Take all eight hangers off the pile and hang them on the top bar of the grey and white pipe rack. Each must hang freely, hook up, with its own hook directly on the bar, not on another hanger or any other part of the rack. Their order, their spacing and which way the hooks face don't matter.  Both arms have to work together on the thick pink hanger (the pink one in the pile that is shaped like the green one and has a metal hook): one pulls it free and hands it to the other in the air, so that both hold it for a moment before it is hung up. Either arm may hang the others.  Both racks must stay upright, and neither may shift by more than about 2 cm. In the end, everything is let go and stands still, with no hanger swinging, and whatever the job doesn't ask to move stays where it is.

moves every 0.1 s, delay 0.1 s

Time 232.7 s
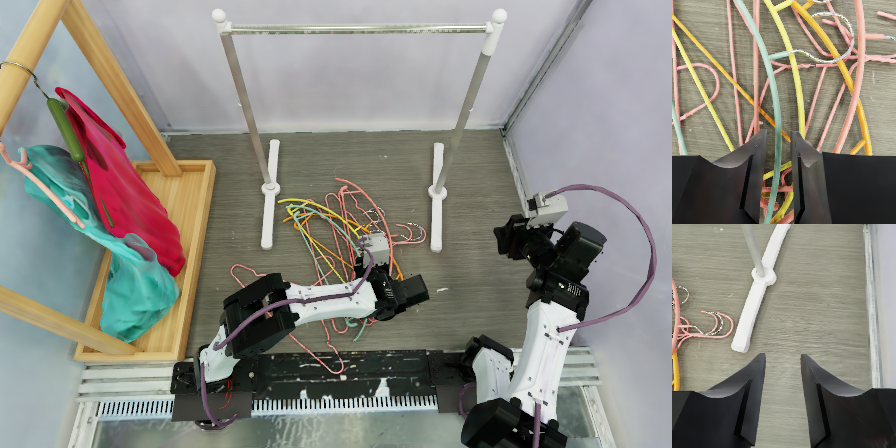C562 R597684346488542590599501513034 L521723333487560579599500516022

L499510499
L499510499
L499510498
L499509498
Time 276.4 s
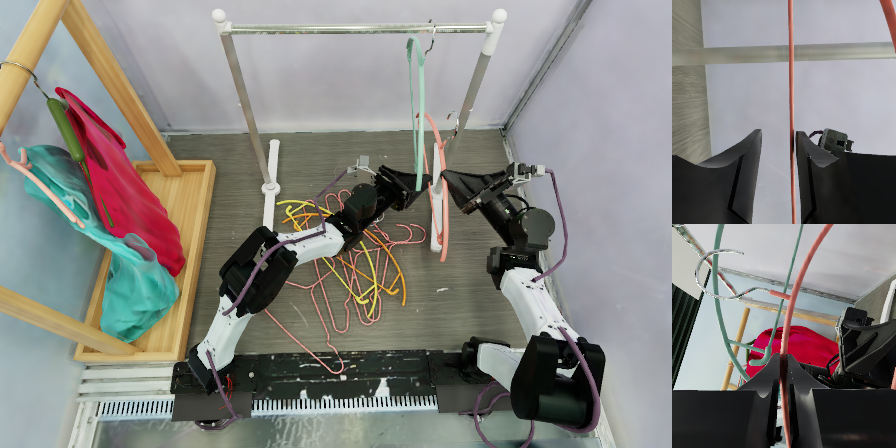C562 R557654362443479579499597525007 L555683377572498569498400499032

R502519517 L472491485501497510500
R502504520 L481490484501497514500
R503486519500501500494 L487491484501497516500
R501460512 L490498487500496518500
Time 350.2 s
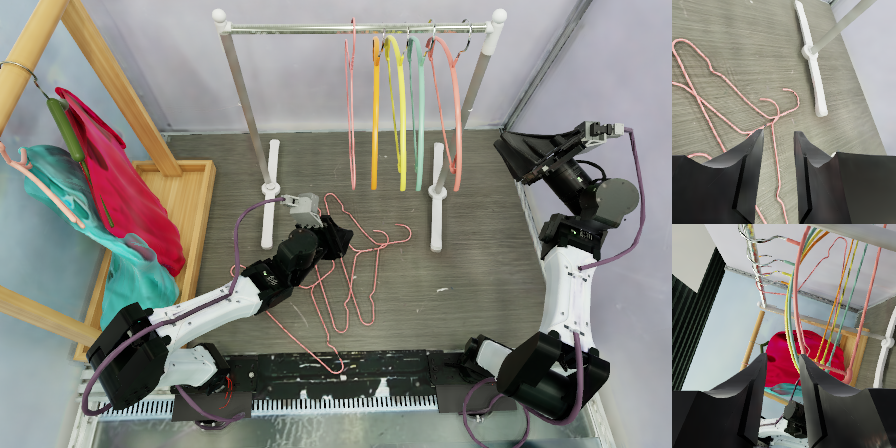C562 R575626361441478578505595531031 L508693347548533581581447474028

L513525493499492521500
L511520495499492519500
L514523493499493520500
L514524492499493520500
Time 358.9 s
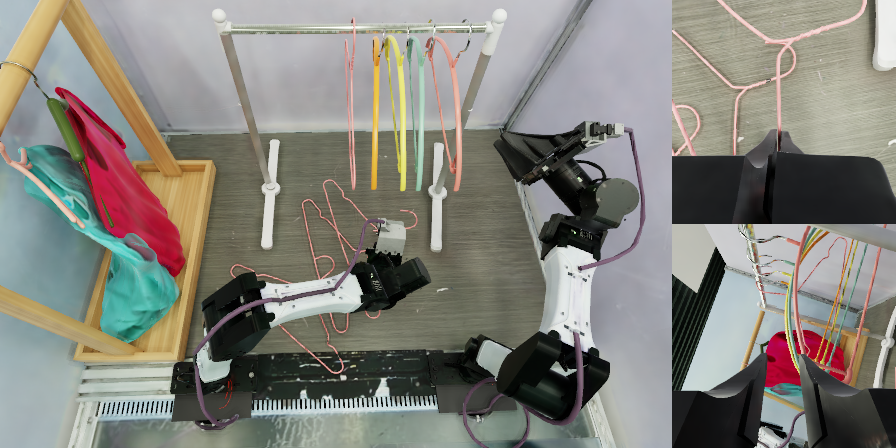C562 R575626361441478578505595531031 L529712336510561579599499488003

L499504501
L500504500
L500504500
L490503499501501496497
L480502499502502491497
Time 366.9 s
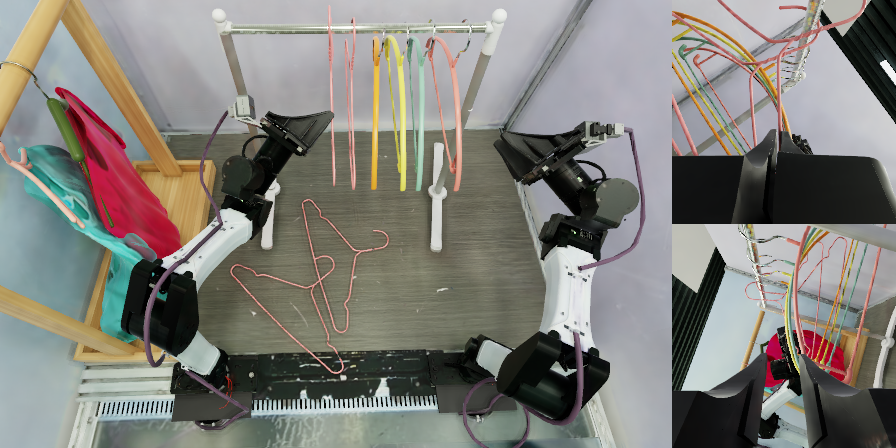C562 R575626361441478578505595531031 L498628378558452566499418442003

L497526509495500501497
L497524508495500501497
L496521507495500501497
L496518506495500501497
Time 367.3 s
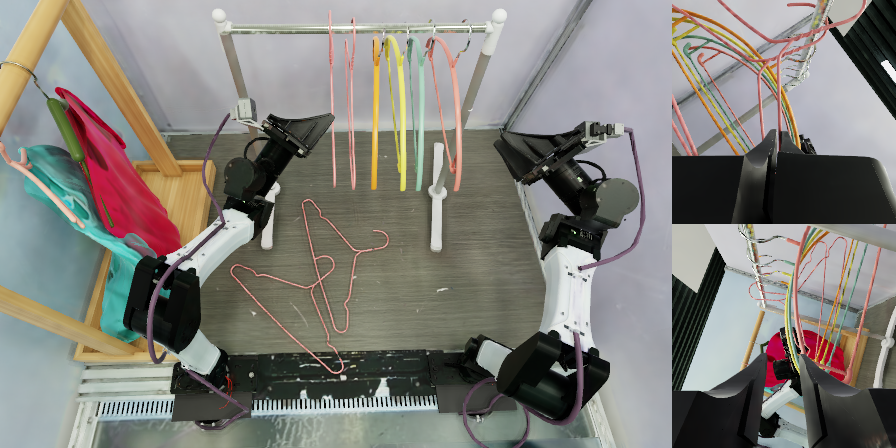C562 R575626361441478578505595531031 L498630379558453566499418442003

L496516505495500501497
L496517505495500501497
L496517505495500501497
L496515505496500501497
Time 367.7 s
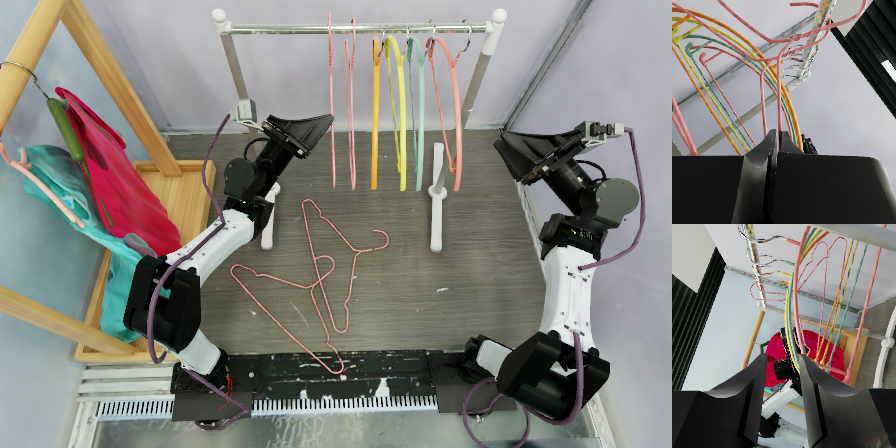C562 R575626361441478578505595531031 L498632379558453567499418443003

L498509503497500500497
L500504502
L501502500
hold
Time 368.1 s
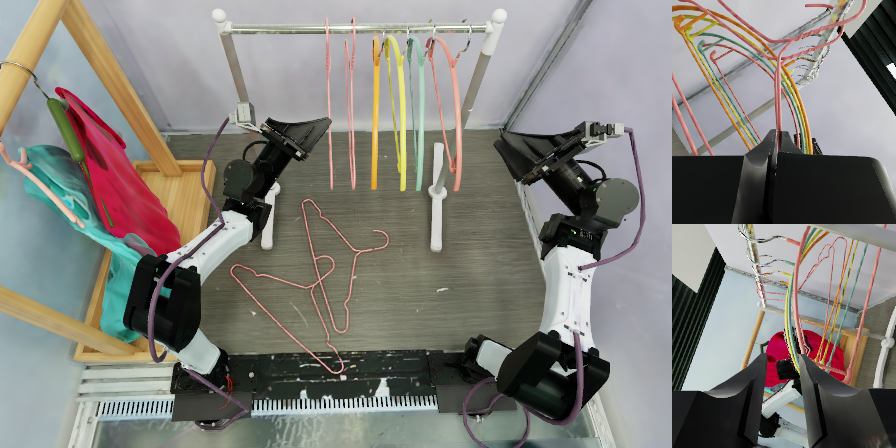C562 R575626361441478578505595531031 L496635380558456568500416445003

hold
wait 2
L501500500500500500529
L501500500500500500529
L501500500500500500525
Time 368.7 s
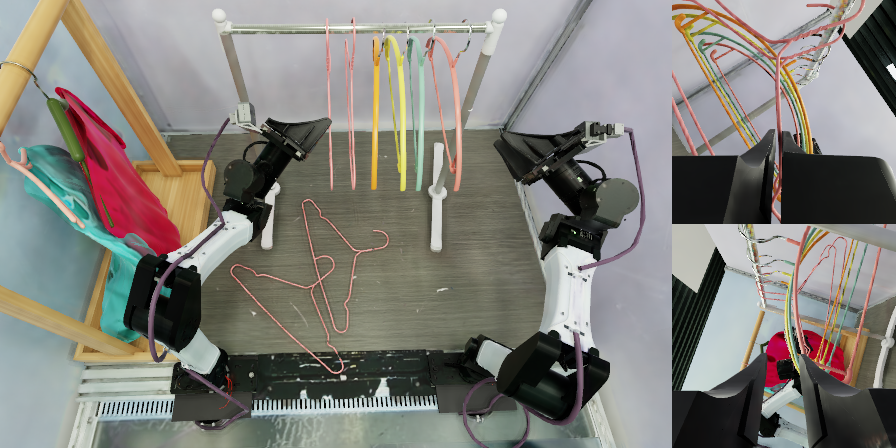C562 R575626361441478578505595531031 L496635381558456568500416446017

hold
hold
hold
hold
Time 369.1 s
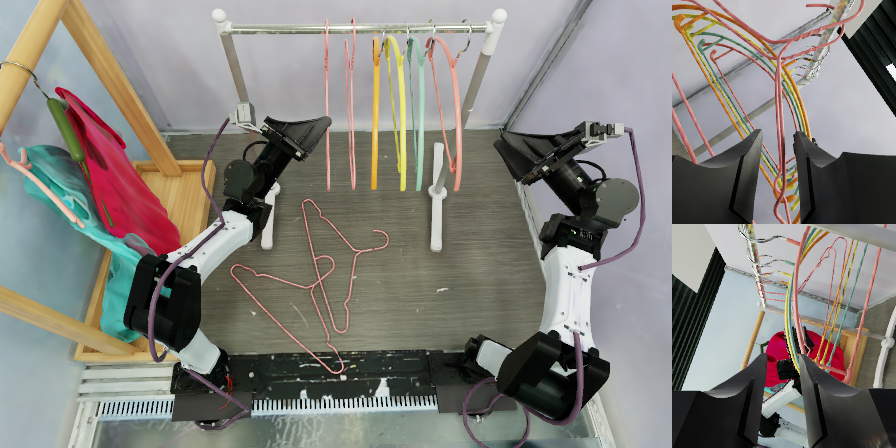C562 R575626361441478578505595531031 L496635380558456568500416446031

L492502497
L485504494
L478507490
L473502487
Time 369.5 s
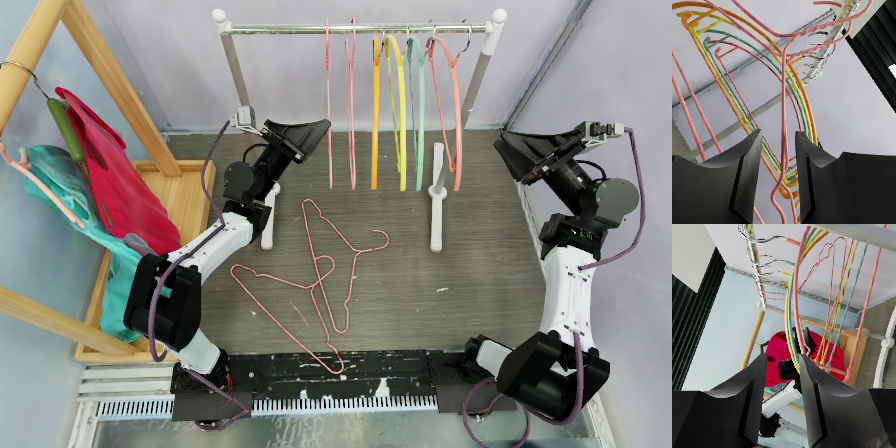C562 R575626361441478578505595531031 L495638381558458569501415448031

L469499478503500503500
L469500471504500505500
L473508466504500510500
L479517467503499514500
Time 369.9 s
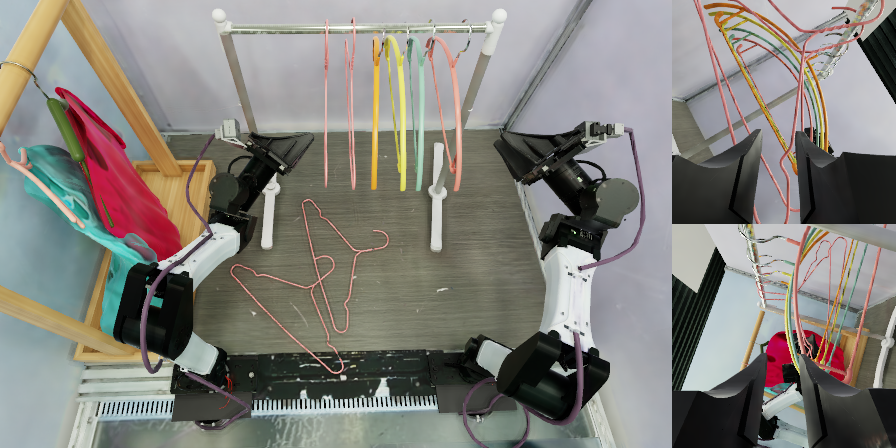C562 R575626361441478578505595531031 L486645377558463572504413451031

L486521472502499516500
L491529474500498519500
L494535476499497522500
L495535480498496520500
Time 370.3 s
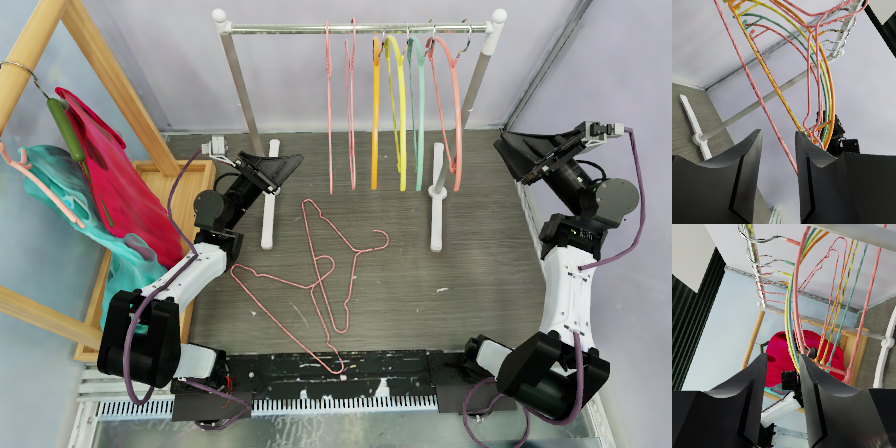C562 R575626361441478578505595531031 L482651369562470573515414451031

L497538480498496522500
L499541480497495523500
L501537483497496521500
L503539481496495522500
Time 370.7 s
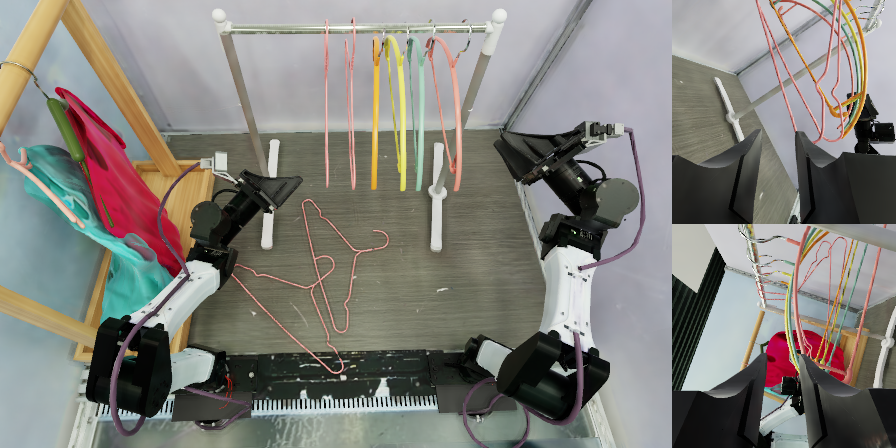C562 R575626361441478578505595531031 L481662362564484575532417455031

L505541482496494523500
L503539485496494520500
L504541485496493522500
L503543487496492524500
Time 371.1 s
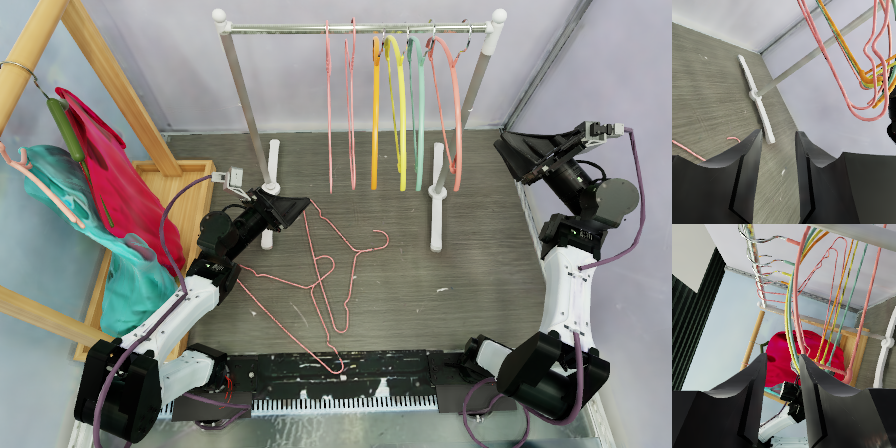C562 R575626361441478578505595531031 L484671356565497576546422458031

L502537488497492521500
L504538486497492522500
L503540487497491524500
L502534489497492521500
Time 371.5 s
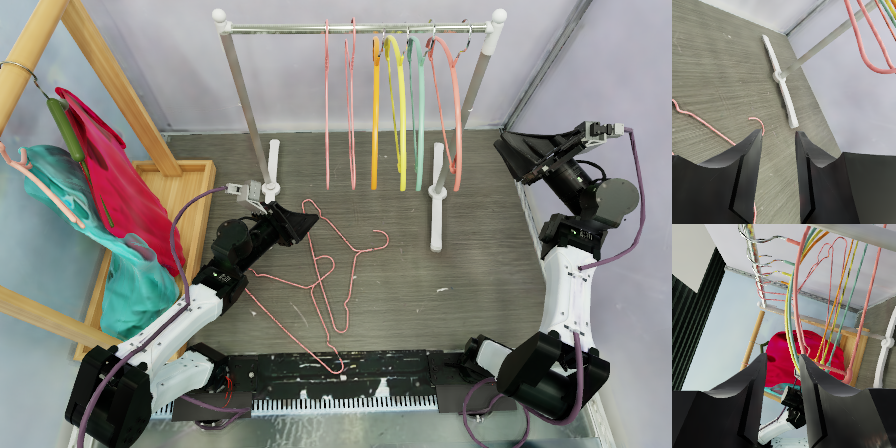C562 R575626361441478578505595531031 L488681351561512578561430463031

L504536487497492522500
L503538488497491523500
L501532491498491521500
L506536489497492523500
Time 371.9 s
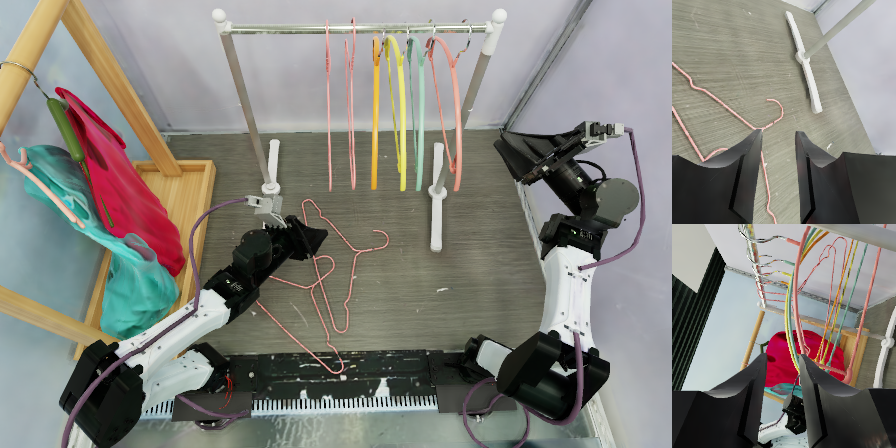C562 R575626361441478578505595531031 L493690346556525579573440467031

L505537491497490524500
L504529494498491521500
L509524493499491521496
L510519496501490521500
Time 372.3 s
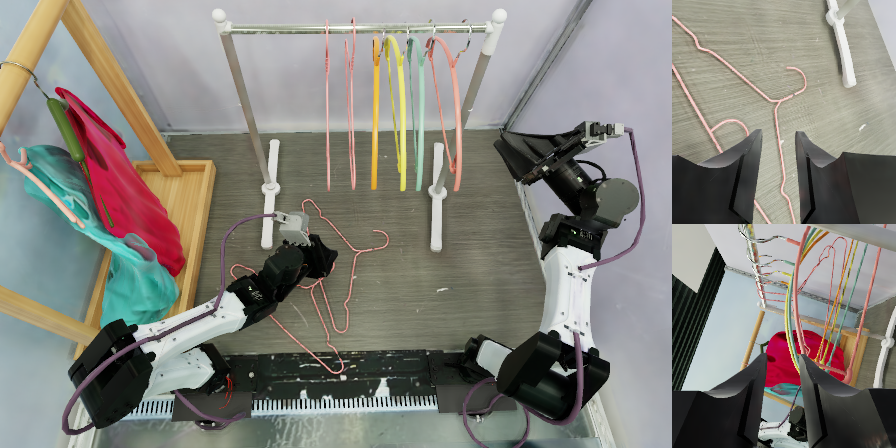C562 R575626361441478578505595531031 L498704339547541578585455472031

L508512499502491518500
L511517495500492519500
L509518495500490519500
L507511498500491515500
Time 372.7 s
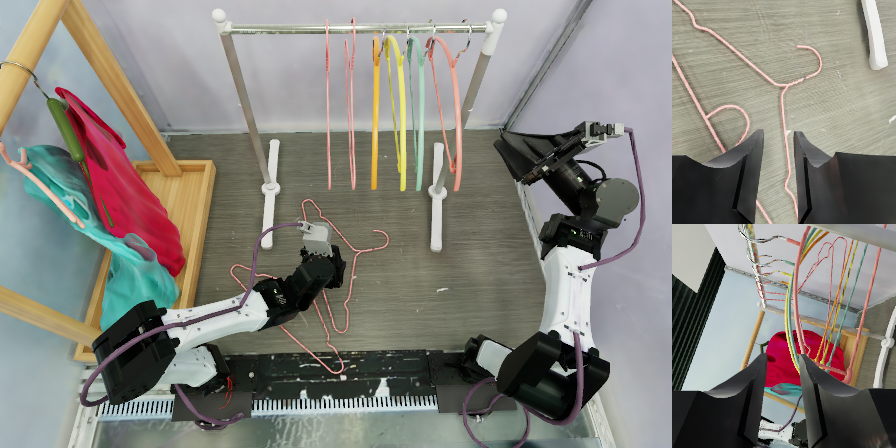C562 R575626361441478578505595531031 L504711336536550578592471476028

L508512495500492514500
L503509497500491513500
L502504501501491510500
L504505499501493510500
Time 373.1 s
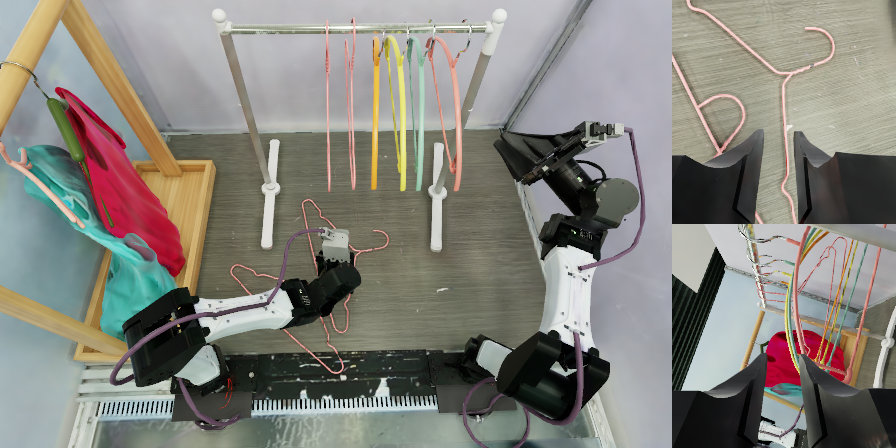C562 R575626361441478578505595531031 L508717334527556578596483479028

L501504498501493509500
L502503499501493509500
L501500500501494507500
L499499500502495507500
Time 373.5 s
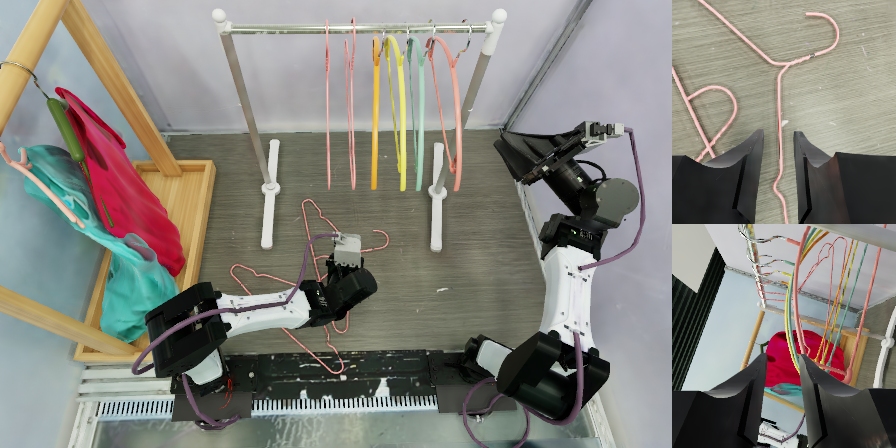C562 R575626361441478578505595531031 L511721332520559578598490482028

L498498501502495506500
L500498501502495507500
L501499500502495507500
L501498500502496507500
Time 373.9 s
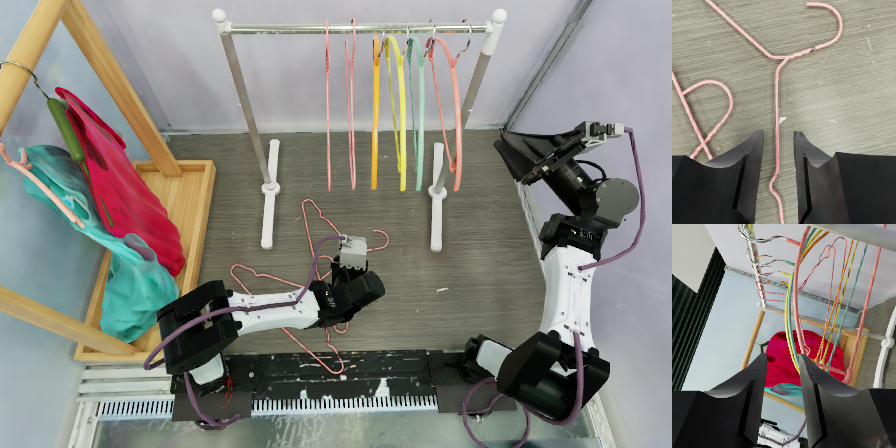C562 R575626361441478578505595531031 L513723332517561578598494483028

L499498500502496506500
L496496502502496505500
L495494503503496504500
L495492504503496503500
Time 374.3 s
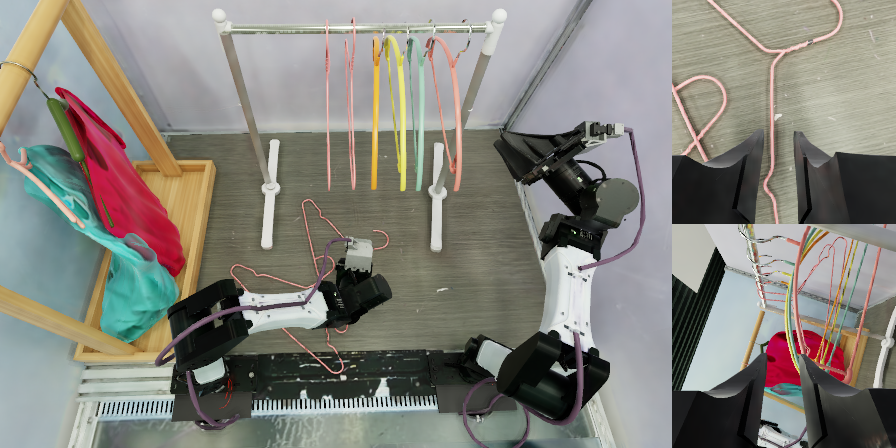C562 R575626361441478578505595531031 L514725331514562577599497484028

L496491504503496503500
L496491504503497503500
L497491504503497503500
L496493503503498502500
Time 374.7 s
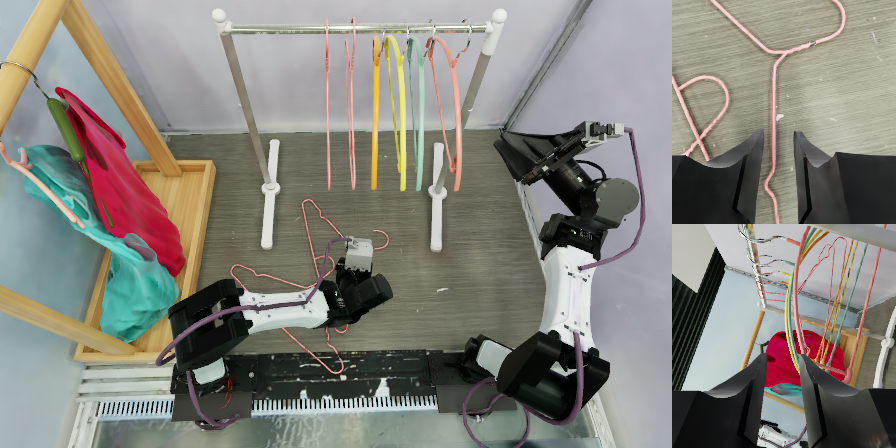C562 R575626361441478578505595531031 L514724331513562577599498485028

L497496502502498502500
L497499500
hold
hold
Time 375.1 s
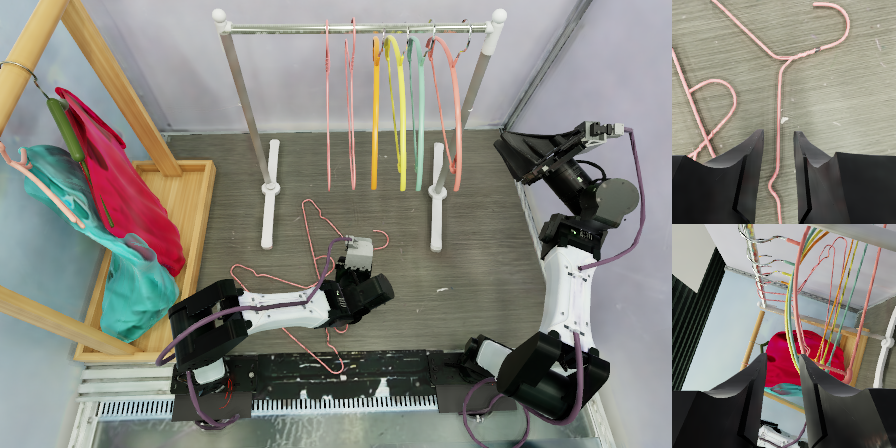C562 R575626361441478578505595531031 L512723332510560579599501487028

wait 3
L501508501
L501515501
L501520501499501499500
L500522501
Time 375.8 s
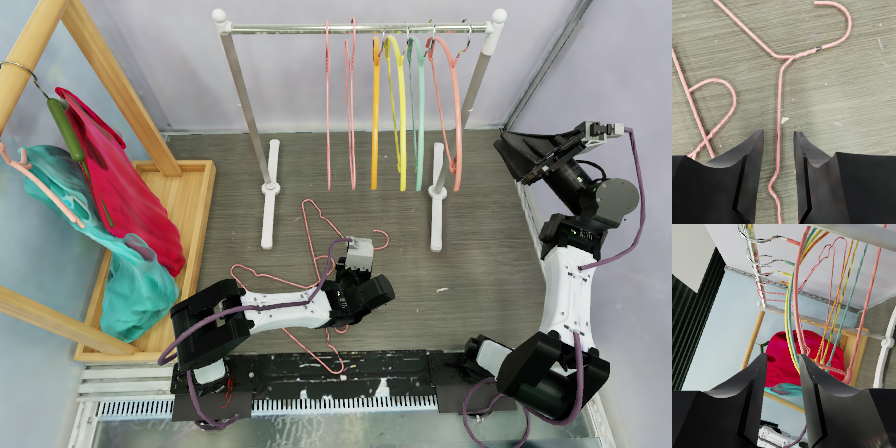C562 R575626361441478578505595531031 L513724332509560579599501488028

L498521500
L498519499
L498517499
L497517499
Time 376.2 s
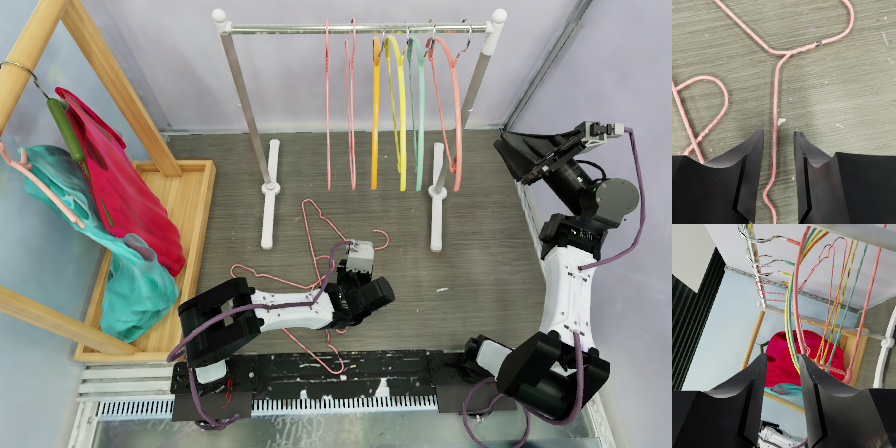C562 R575626361441478578505595531031 L514728332510560579599500488028

L497517499
L496519498
L496517498
L496514498
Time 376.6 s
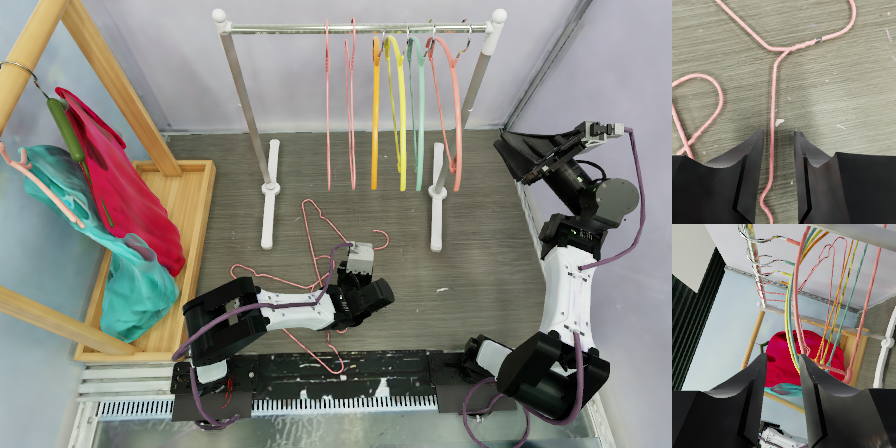C562 R575626361441478578505595531031 L514730332510560579599500488028

L496510498
L496509498
L495509498
L495509498
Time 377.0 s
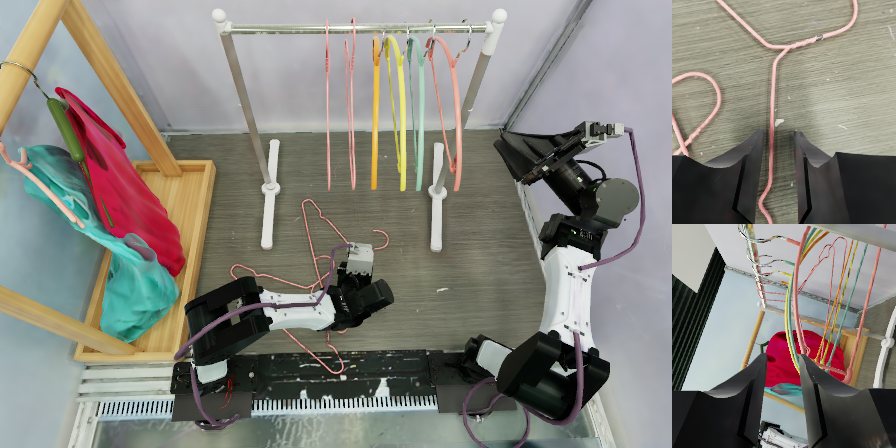C562 R575626361441478578505595531031 L514731332510560579599500488028

L496508498
L499505498
L501503499
L500502500
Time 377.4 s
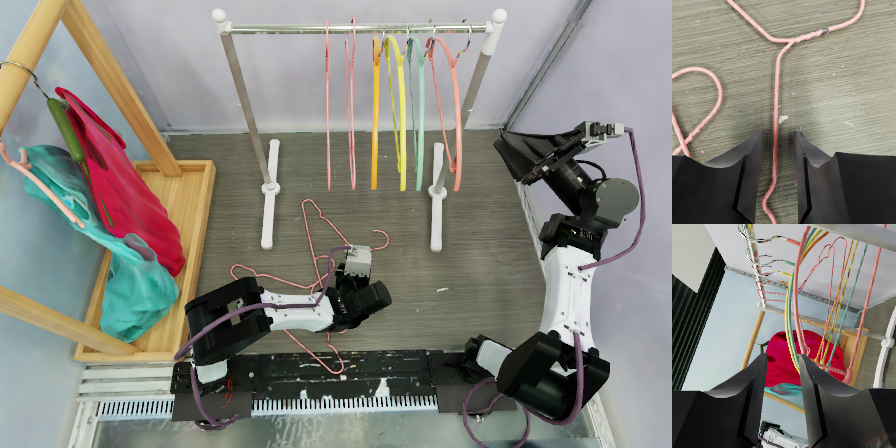C562 R575626361441478578505595531031 L513733331511560579599500487028

hold
hold
L498501500
L498502500
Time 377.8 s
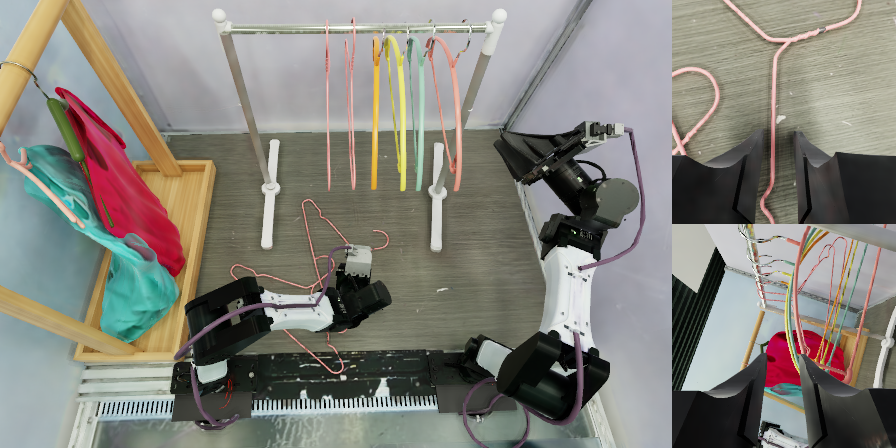C562 R575626361441478578505595531031 L513733331511560579599499486028

L498501500
L498501500
L498501500
L498501499
L498502499499500501494
L498503499499500501494
L499503499499500501473
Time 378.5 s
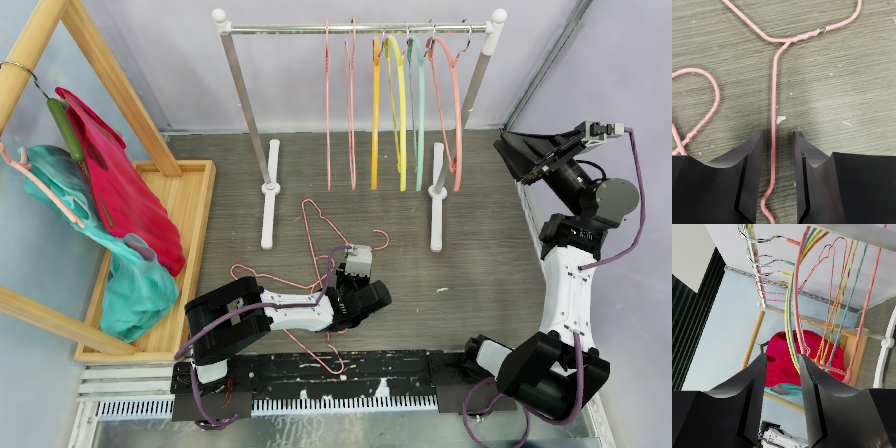C562 R575626361441478578505595531031 L513733332511561579599499486025

L499503498499500501477
L500503498499500501486
L500503498
L499503498
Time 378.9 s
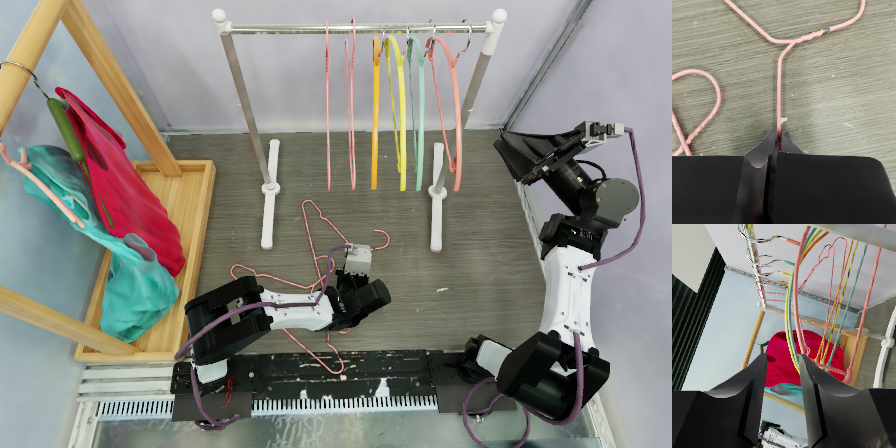C562 R575626361441478578505595531031 L513733332511561579599499486003

L499503498
L499495498
L499488498
L499479498
L500471498
L501460499
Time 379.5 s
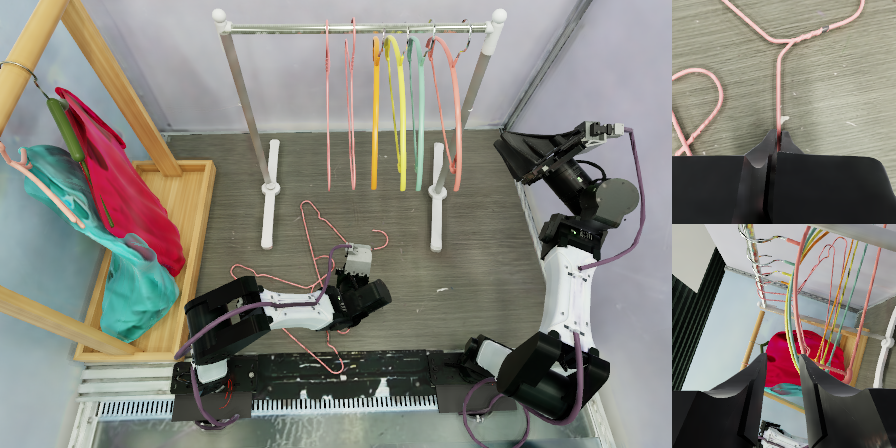C562 R575626361441478578505595531031 L512733331510562578599502486003

L503449500501500497497
L506440502502499495497
L508435503504499493497
L509446504504499493497
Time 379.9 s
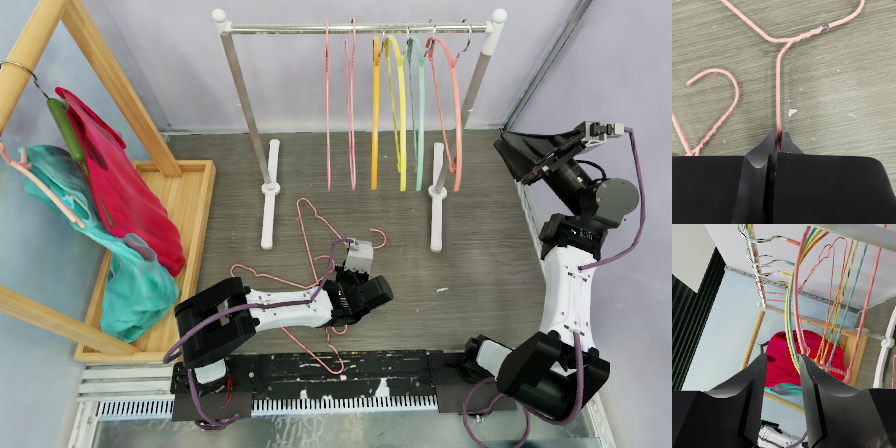C562 R575626361441478578505595531031 L511726330507565576599506485003

L506460503504499494497
L505472503503499495497
L506476503504499494497
L508475504504499493497
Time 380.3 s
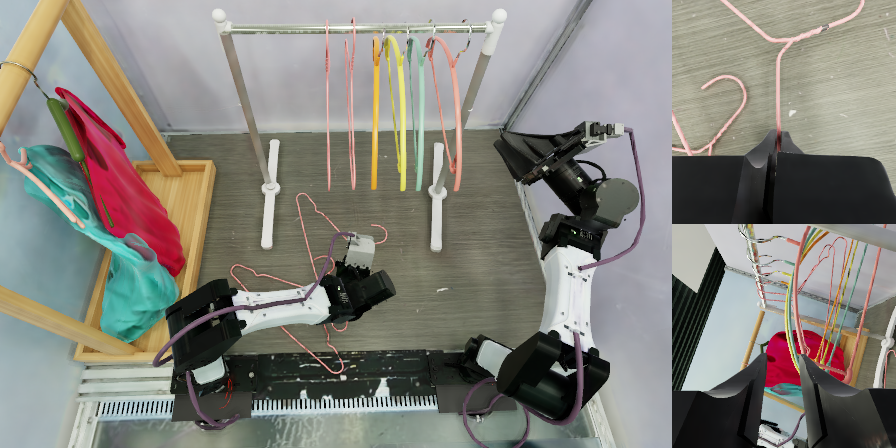C562 R575626361441478578505595531031 L510720330507565576599507485003

L510474505505499492497
L509475505504498492497
L508479505504498493497
L504487504503498496497
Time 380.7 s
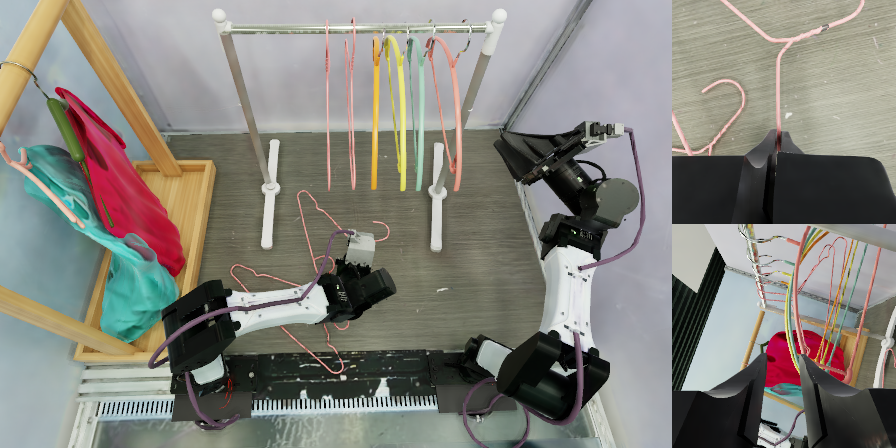C562 R575626361441478578505595531031 L512716331510563577599502486003

L500497502
L498502501
L498502501
L499502501
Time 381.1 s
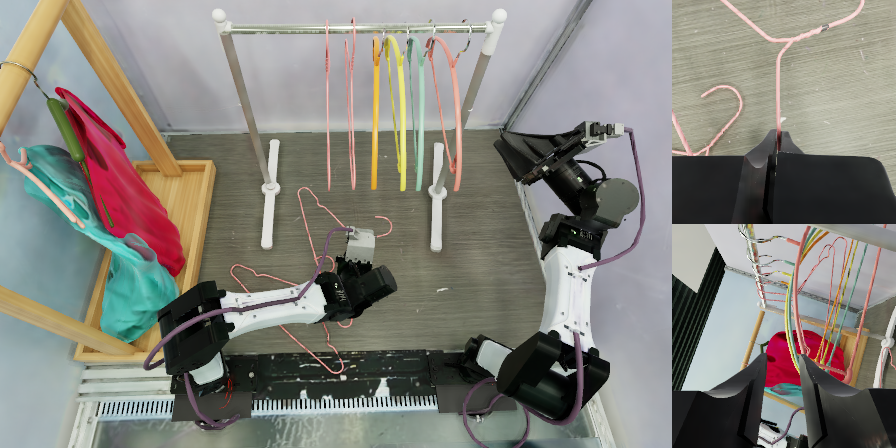C562 R575626361441478578505595531031 L513714332511562578599500487003

L499503500
L500503500
L500503499
L500503499
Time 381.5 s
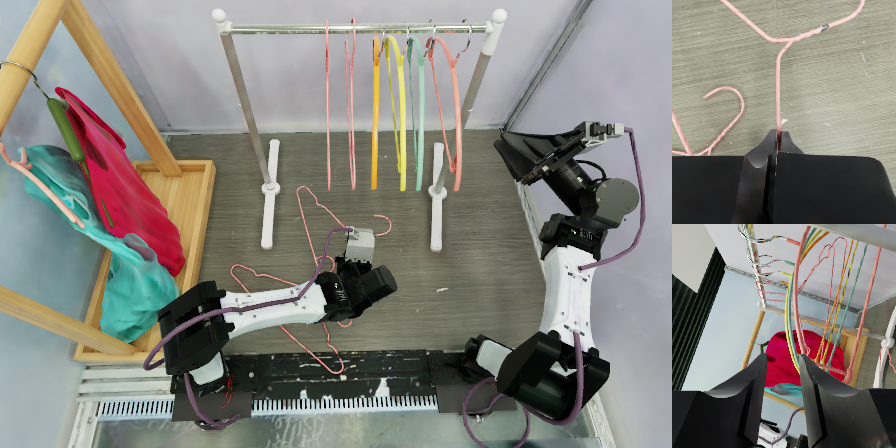C562 R575626361441478578505595531031 L513713332510561579599500488003

L500503499
L500503499
L491501494501502495497
L482498489502503490497
L474495485503505485497
L475486484504506480497
L480479484505507475497
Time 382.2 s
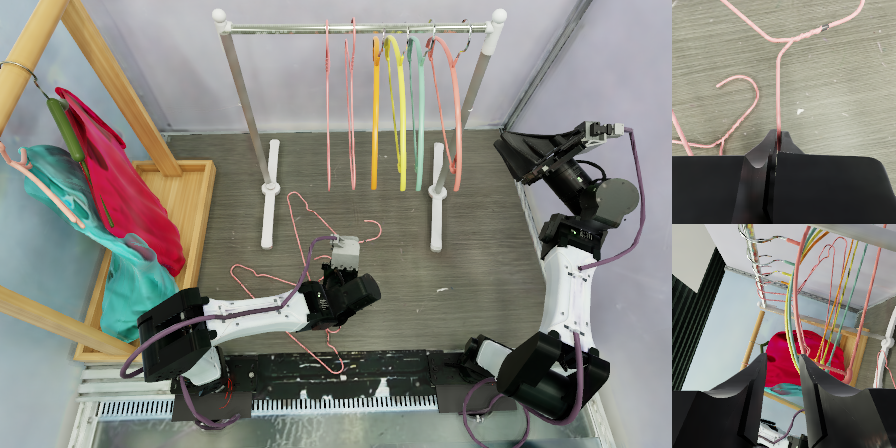C562 R575626361441478578505595531031 L505715328513559580599495487003

L480481483505509474497
L477482481505510473497
L477480481506511472497
L478477483506512472497
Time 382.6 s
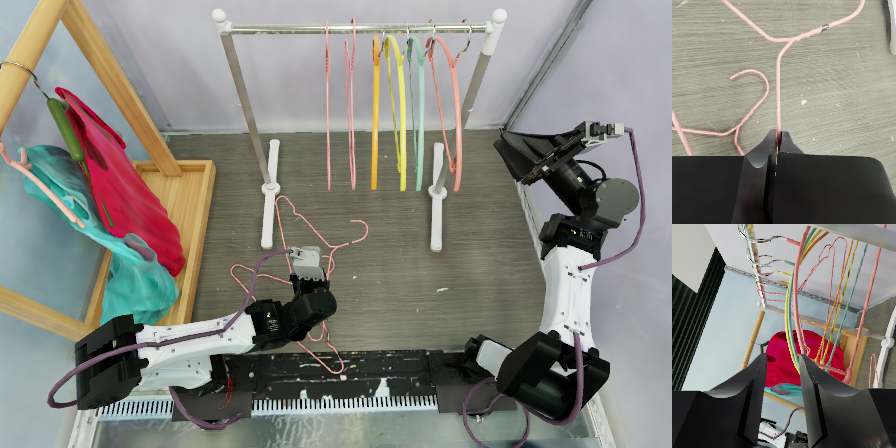C562 R575626361441478578505595531031 L495710323529548582595473482003

L478475485506512472497
L478474488507512473497
L479474487507513474497
L482474489507514476497
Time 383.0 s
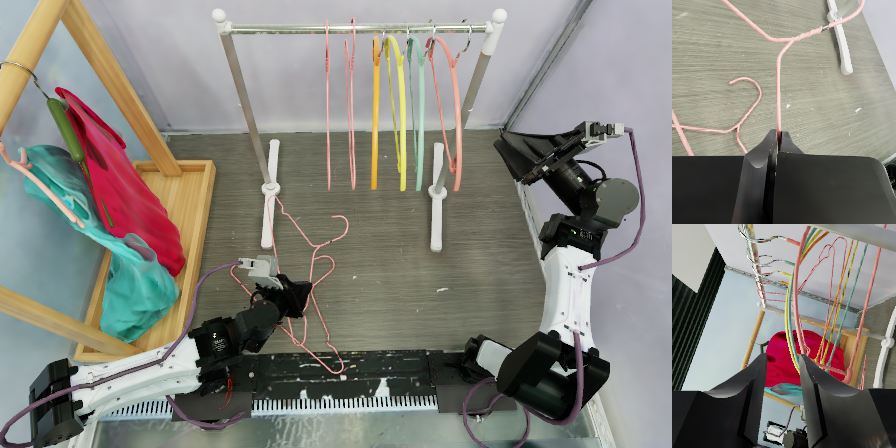C562 R575626361441478578505595531031 L484701319545529584581447475003

L483474490507515478497
L486475491506517480497
L491478491505519482497
L498473493504521481497
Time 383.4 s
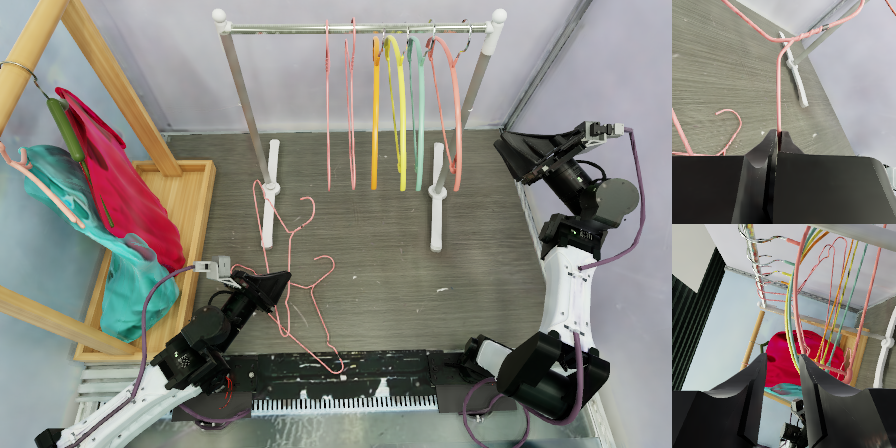C562 R575626361441478578505595531031 L473687321550504587563430467003

L504466493505524479497
L510451499507526476497
L513438504510526474497
L518428510512525475497
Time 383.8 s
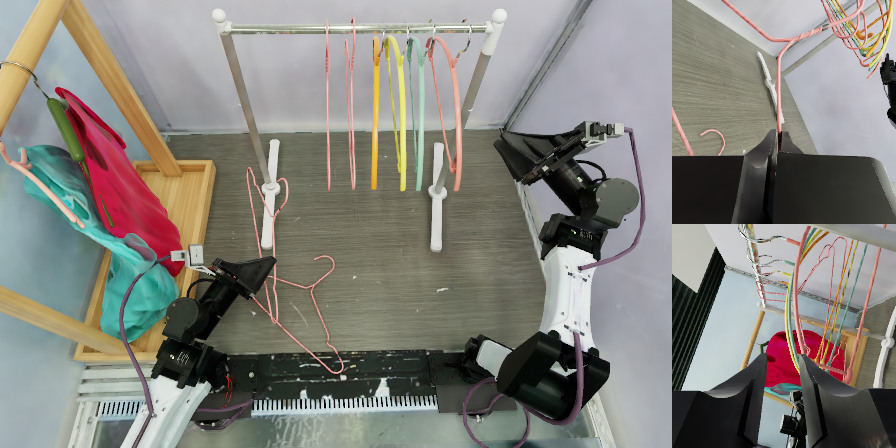C562 R575626361441478578505595531031 L467679327552493585546419465003

L519415512516522476497
L517419501520518483497
L514414503523514485497
L513419507521511487497
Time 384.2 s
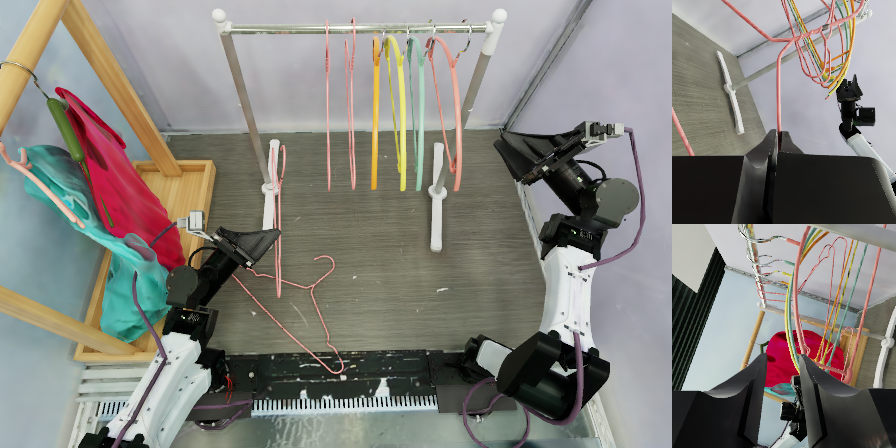C562 R575626361441478578505595531031 L471667337560482578523411462003

L514424516517509489497
L516432522513508490497
L516443518510507492497
L514443515511505492497
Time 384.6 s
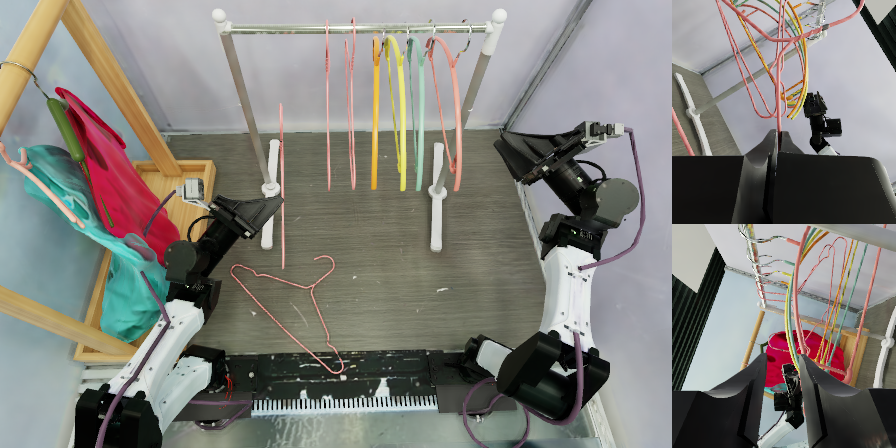C562 R575626361441478578505595531031 L474649346561468573511413453003

L511449514510504494497
L510458513508503495497
L509466512507503497497
L509470510506503498497
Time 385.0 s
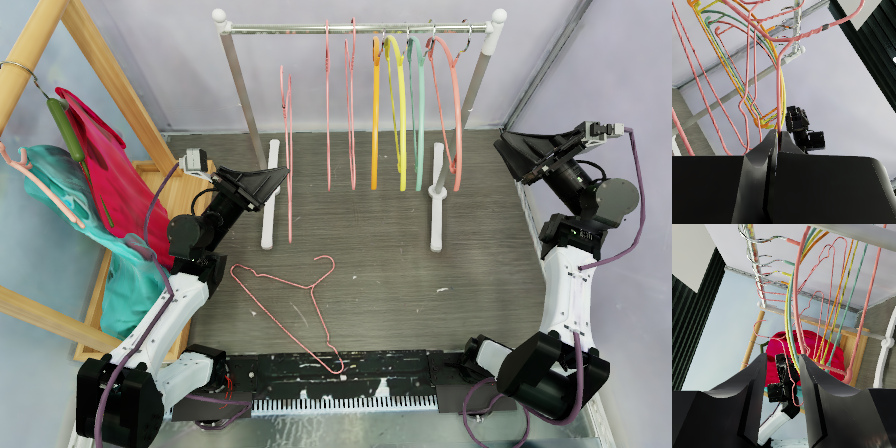C562 R575626361441478578505595531031 L478636353560461570504414449003

L509471510506503498497
L509472510505503498497
L510474511505503498497
L511475512504503499497
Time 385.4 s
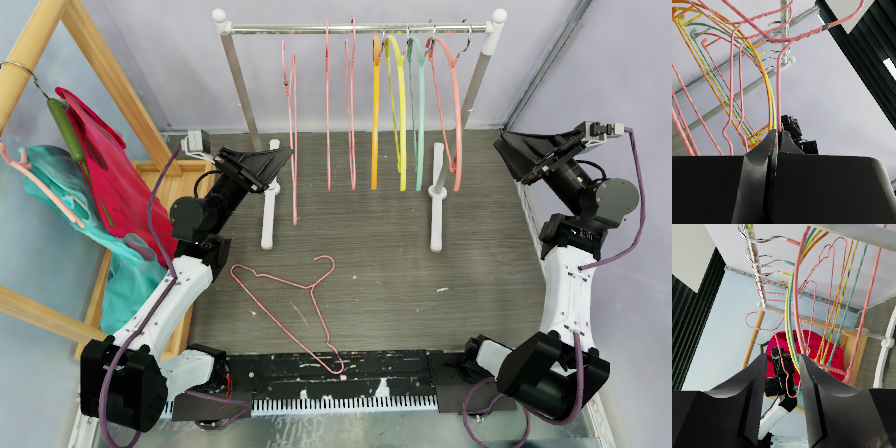C562 R575626361441478578505595531031 L480628359559457568501416446003

L508483507503502500497
L505489501502502501497
L503495497502502501497
L503496496502502501497
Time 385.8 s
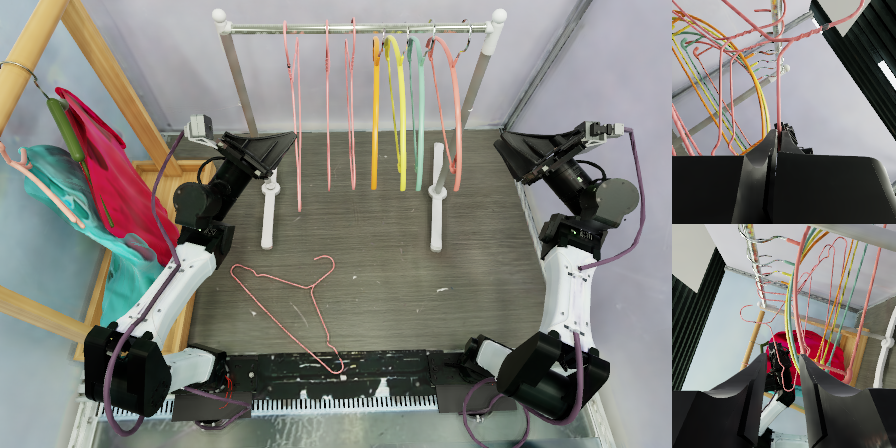C562 R575626361441478578505595531031 L482624362559456568500416445003

L503495495503502501497
L503495495503503501497
L502496495503503501497
L502496495503502501497
